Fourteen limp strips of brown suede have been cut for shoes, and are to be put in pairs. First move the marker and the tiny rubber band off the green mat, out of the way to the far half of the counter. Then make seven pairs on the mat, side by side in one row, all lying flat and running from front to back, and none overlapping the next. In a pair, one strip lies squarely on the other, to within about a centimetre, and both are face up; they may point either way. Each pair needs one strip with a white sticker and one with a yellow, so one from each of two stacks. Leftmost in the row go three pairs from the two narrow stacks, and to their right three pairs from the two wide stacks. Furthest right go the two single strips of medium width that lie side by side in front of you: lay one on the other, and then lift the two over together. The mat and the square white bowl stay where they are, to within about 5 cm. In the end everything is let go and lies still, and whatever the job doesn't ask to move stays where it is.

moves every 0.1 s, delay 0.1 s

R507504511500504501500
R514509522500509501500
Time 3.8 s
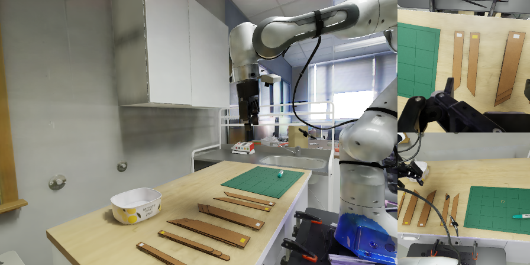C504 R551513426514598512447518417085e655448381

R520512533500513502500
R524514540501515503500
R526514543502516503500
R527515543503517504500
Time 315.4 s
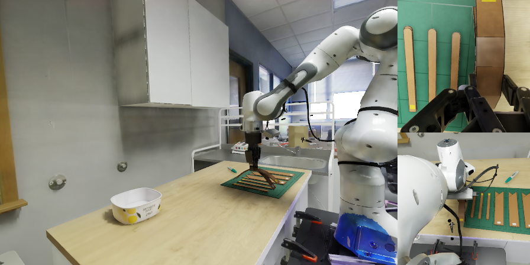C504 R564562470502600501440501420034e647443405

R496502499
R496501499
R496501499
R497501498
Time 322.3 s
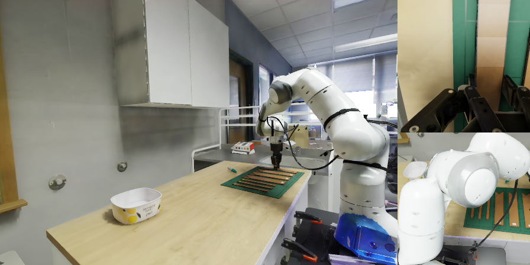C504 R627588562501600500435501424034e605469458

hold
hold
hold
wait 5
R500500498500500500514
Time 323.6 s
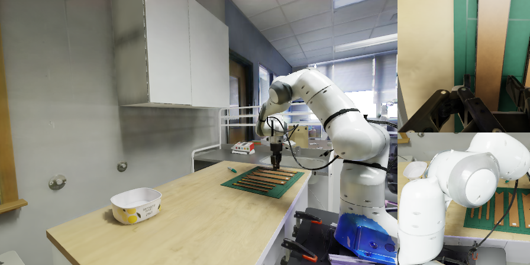C504 R627588562501600501435501424047e605469458

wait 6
R500487499
R500474499
R500461498
R500451496
R502439492
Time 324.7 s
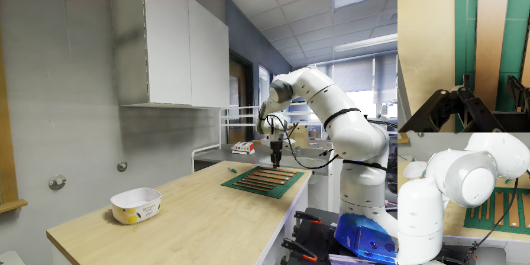C504 R627584562500600501436501424047e605467456

R504432488
R506428483
R506427479
R507428476
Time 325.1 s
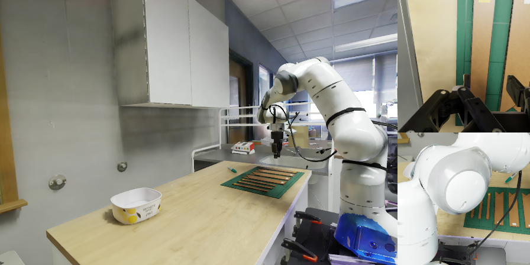C504 R628566560500600501436501423047e609460449

R507429474
R505450478
R503470484
R502488489
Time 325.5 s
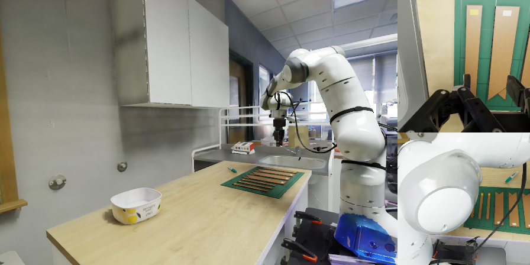C504 R629547556499600501437501423047e614453441

R502498492
R502500495499502497500
R503498496499502497500
R502496498
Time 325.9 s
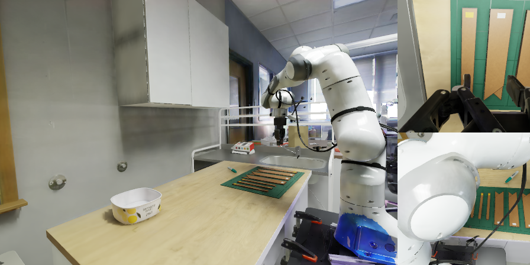C504 R629547554499600500436500423047e616451439

R502496499
R501496499
R500497499
hold
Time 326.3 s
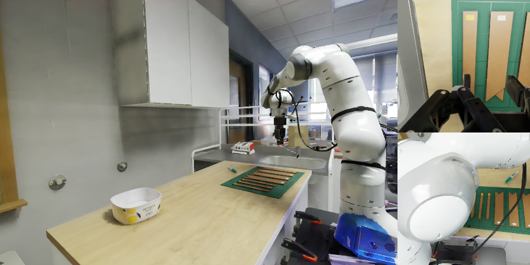C504 R630546553501600500435501424047e616451438

hold
hold
hold
hold
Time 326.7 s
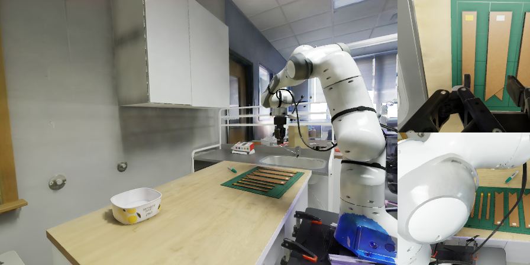C504 R630545553501600500435501424047e616451438

hold
hold
hold
hold
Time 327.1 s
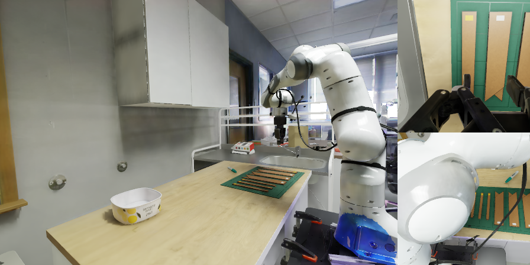C504 R630545553501600500435501424047e616451438

hold
hold
hold
hold
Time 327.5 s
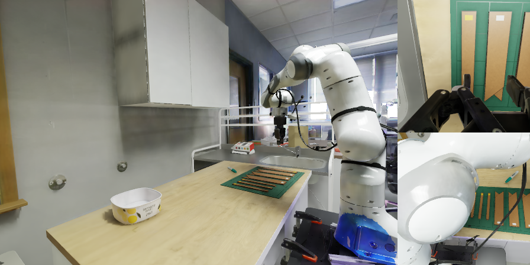C504 R630545553501600500435500424047e616451438

hold
hold
hold
hold
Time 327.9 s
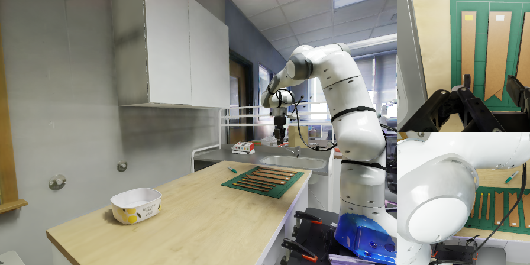C504 R630545553501600500435500424047e616451438

done
